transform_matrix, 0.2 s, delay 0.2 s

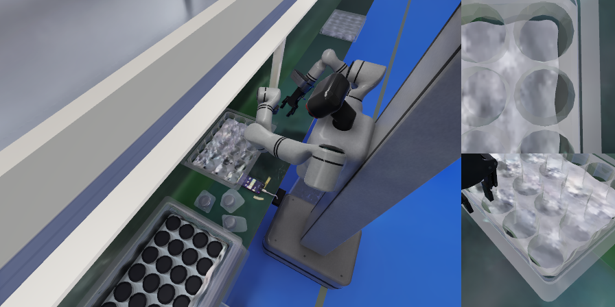R 255 -302 129, 32 38 -87, 77 -64 0, 63. L 287 -46 83, 0 0 -100, -100 0 0, 35. Camera 49 651 1006, 29 -51 -81, -87 -50 0
right matrix: 0.557 0.768 0.317 0.255 0.664 -0.641 0.385 -0.302 0.498 -0.004 -0.867 0.129; gripper: 0.063
left matrix: -0.002 -1.000 -0.002 0.287 -1.000 0.002 -0.003 -0.046 0.003 0.002 -1.000 0.083; gripper: 0.035

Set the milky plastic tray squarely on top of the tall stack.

right matrix: 0.557 0.768 0.316 0.255 0.665 -0.640 0.384 -0.302 0.497 -0.003 -0.868 0.129; gripper: 0.064
left matrix: 0.000 -1.000 -0.002 0.285 -1.000 0.000 -0.002 -0.047 0.002 0.002 -1.000 0.050; gripper: 0.036
